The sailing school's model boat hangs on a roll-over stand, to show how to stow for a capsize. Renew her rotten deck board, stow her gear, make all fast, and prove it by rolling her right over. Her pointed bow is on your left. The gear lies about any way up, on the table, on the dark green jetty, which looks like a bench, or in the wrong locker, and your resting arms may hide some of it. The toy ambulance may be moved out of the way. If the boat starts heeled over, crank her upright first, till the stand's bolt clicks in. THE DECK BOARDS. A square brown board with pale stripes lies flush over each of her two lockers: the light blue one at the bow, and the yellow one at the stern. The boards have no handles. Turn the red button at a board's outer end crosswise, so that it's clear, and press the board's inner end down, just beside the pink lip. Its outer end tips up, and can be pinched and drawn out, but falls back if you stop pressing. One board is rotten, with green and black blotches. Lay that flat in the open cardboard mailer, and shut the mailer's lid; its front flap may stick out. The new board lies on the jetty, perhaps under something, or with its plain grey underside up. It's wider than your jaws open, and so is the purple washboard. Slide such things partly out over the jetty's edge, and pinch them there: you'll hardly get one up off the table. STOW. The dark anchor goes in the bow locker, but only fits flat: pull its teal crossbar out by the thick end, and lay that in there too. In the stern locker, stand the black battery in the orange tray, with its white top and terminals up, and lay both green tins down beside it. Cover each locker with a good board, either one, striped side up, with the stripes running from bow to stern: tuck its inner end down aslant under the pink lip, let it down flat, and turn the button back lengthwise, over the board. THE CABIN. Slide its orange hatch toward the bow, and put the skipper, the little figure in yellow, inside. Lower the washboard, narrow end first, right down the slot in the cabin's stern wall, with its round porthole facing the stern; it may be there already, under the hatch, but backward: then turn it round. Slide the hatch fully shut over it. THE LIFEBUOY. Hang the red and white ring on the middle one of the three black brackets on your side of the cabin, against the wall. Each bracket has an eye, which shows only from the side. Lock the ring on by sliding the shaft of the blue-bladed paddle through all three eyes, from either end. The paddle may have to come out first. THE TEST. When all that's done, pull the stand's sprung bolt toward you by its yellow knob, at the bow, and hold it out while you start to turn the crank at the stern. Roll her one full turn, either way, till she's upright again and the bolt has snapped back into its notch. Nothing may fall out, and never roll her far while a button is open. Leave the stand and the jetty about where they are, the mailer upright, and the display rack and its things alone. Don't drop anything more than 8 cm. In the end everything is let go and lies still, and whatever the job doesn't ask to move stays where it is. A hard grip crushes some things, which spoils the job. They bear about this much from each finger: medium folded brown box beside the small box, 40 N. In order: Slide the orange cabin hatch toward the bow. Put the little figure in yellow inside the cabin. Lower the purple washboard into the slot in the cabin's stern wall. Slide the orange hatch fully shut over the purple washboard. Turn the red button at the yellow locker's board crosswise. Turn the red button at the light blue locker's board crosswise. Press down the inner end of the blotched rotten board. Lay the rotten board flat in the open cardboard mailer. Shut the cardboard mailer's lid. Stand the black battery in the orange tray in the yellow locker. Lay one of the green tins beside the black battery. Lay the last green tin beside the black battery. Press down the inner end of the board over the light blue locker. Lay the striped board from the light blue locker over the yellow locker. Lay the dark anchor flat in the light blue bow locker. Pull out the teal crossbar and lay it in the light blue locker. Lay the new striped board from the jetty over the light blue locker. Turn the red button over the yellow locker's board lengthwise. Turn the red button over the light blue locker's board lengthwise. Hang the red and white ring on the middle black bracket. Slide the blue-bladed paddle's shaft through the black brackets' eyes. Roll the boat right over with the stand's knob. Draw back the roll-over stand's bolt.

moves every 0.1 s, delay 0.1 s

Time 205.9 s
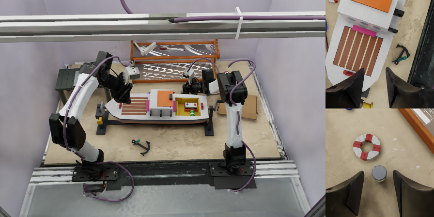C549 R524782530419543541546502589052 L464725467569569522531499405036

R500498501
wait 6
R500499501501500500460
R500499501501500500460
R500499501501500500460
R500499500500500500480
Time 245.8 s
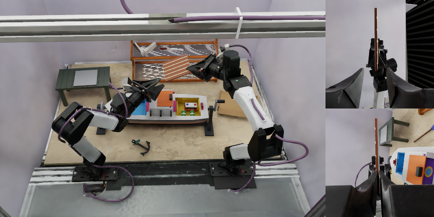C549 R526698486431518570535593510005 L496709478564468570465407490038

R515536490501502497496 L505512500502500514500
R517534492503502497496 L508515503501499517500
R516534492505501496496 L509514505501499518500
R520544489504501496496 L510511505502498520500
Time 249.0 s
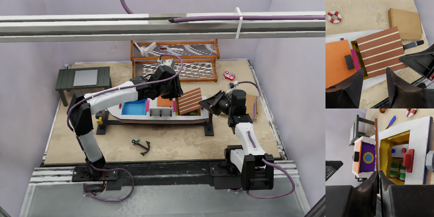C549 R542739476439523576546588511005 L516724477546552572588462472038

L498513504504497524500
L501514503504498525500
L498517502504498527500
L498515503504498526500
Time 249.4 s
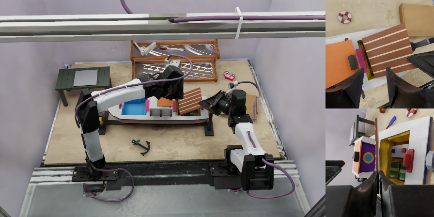C549 R542739476439523576546588511005 L517726477535558573594479472038

L496513502504498520500
L493511502503498515500
L491508502503498511500
L493506502503498509500
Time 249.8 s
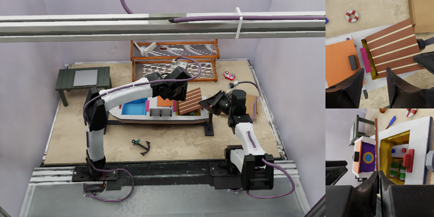C549 R542739476439523576546588511005 L518728477527562574596492472038

L496505503503498508500
L497505503503498507500
L498504502502499506500
L499505501501499504500
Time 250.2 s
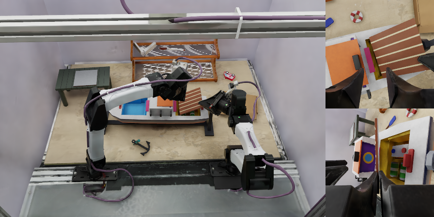C549 R542739476439523576546588511005 L516728477523561575596496473038

L499503500
hold
hold
hold
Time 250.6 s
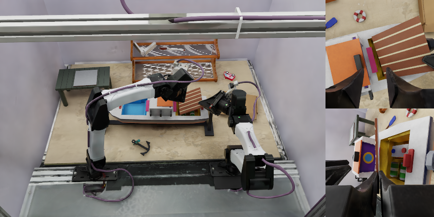C549 R542739476439523576546588511005 L516730478521562576596500474038

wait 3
R499503501
R499505502
R498506502
R497504503
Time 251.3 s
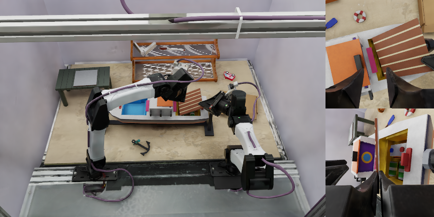C549 R543741476440524576546588509005 L516729478521561576596500474038

R496502504503501500496
R496501505503501500496
R498499504504501500496
R499497504504501500496
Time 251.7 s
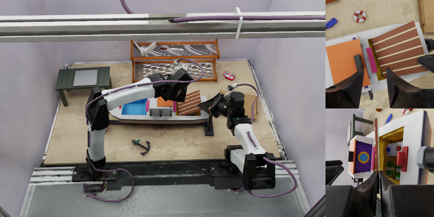C549 R542743476440525576546588508005 L516729478521561576596500474038

R500496504503500500496
R500496503
R500496503
R500495503503500500496
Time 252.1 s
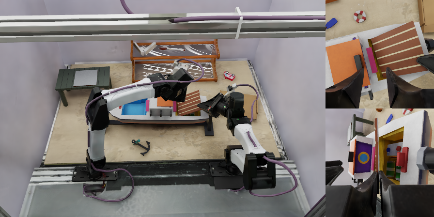C549 R541744476440524576546589508005 L516729478521561576596500474038

R500496503503500500496
R500496502503500500496
R500496502503500500496
R501495502
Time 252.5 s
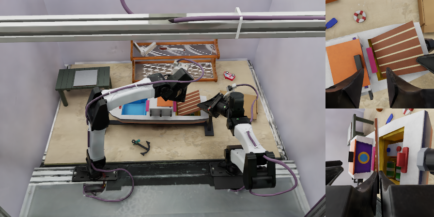C549 R541744476440524576546589508005 L516729478521561576596500474038

R501495502
R500496502
R500496501
R500497501
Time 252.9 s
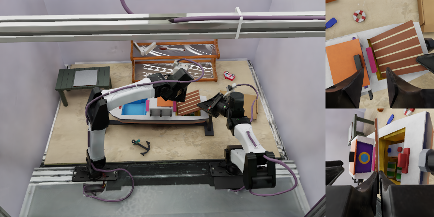C549 R541743476439523576546589510005 L516730477521562576596500473038

hold
hold
R500503498
R499504498
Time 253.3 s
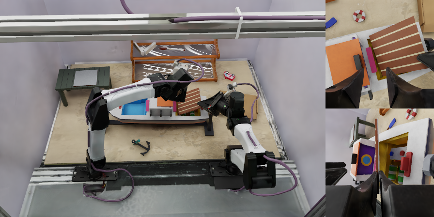C549 R541741477440520578546588512005 L516730477521562576596500473038

R499504498
R499504498
R500504498
R500504498
R500503498
R499502499
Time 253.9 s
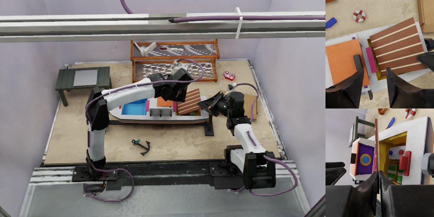C549 R541742477440521577546588511005 L516730477521562576596500473038

R499500499
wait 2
R500500497
R500500495
R500501493
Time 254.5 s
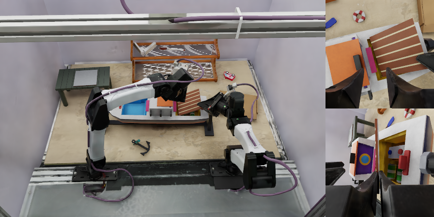C549 R541743477440522577546588510005 L516729477521562576596500473038

R500503491498501499496
R500504494496502500496
R500505496495502500496
R500506498493502500496
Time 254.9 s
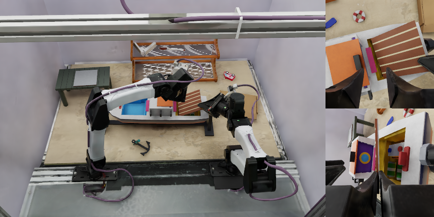C549 R542742475442523578547588509005 L516729477521562576596500473038

R499504498492502501496
R498503498492503501496
R499503499491503501496
R498502500492502501496
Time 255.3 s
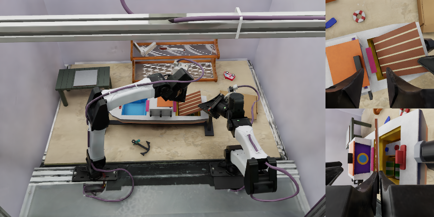C549 R542743475444526579547588505005 L516729477521562576596500473038

R498502502493502501496
R498501501495501501496
R498500501497501501496
hold
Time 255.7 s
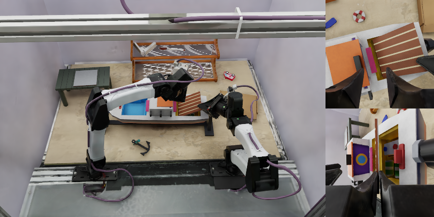C549 R542744475445529578547588500005 L516729477521562576596500473038

hold
R496501500
R494503499499501500496
R494503499
R495505500
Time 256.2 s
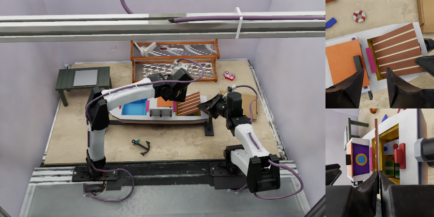C549 R541744475445530578548588500005 L516729477521562576596500473038

R495506500500501502496
R496507500500501505496
R498509500500500508496
R499509500500500510496
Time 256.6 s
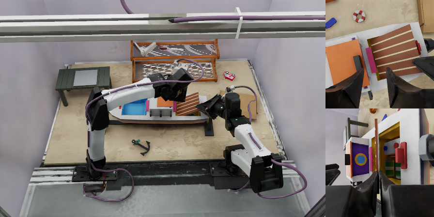C549 R540745475445529578547588500005 L516729477521562576596500473038

R500508500500500510496
R500506499500500508496
R500504499500500506496
R500503499500500504496
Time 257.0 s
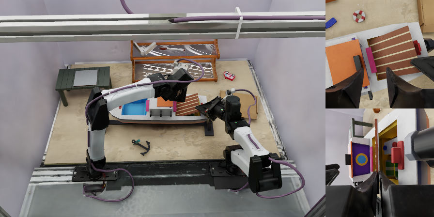C549 R539747475444525579541591500005 L516729477521562576596500473038

R500503499
R500503499
R500503499
R499502499
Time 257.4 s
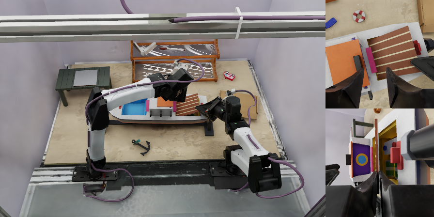C549 R539747475443524579540592500005 L516729477521562576596500473038

hold
hold
R499501499499499500514
R499501499499499500512
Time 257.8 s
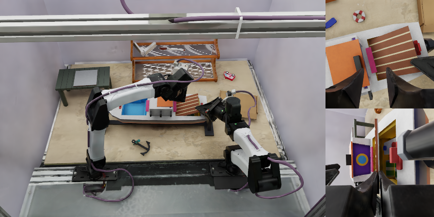C549 R540747475443524579539592500005 L516729477521562576596500473038

R499501499499499500511
hold
hold
hold
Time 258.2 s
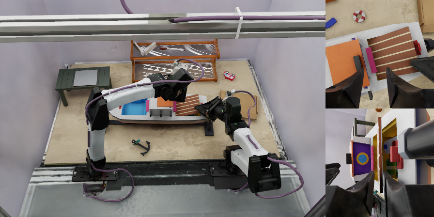C549 R539747475442524578538592500016 L516729477521562576596500473038

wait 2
R501503500
R502506500
R504506498
R507505495
R509501494
R509500492
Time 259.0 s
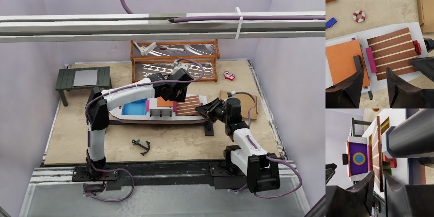C549 R540750475443525578538593498016 L516729477521562576596500473038

R508500490
R507503489
R507505489
R508506489499498498500
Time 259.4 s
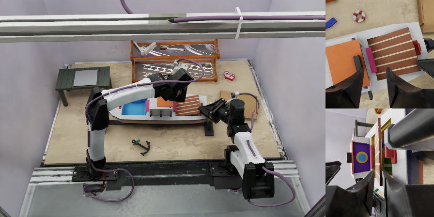C549 R543747473443522579537593500016 L516729477521562576596500473038

R507501489498498498500
R507496489499498498500
R505485489499497498500
R504472490501497498500
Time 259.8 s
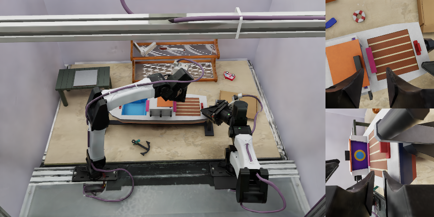C549 R546749471444525579537593497016 L516729477521562576596500473038

R502470493503497498500
R500477495503497498500
R499490495502498498500
R499494496
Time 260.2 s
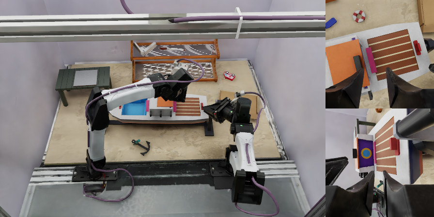C549 R547743469443525578537593498016 L516729477521562576596500473038

R500492498503499498500
R500491499503499498500
R500490500503499498500
R500491500503499498500
